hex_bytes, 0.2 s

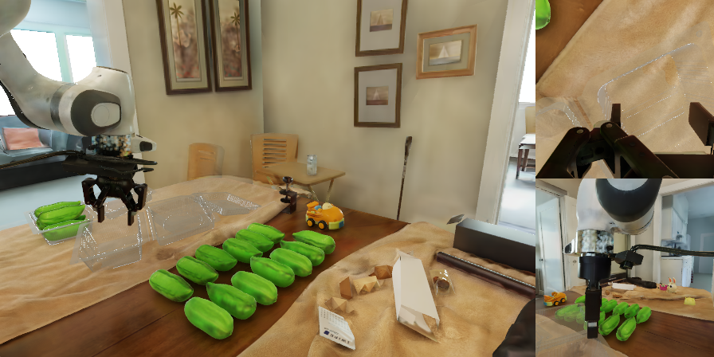R -367 304 749, -13 99 5, -99 -13 -2, 66. Camera 435, 0 27 96, 100 2 0

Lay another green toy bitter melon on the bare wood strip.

71C92882979D7DD9123FB
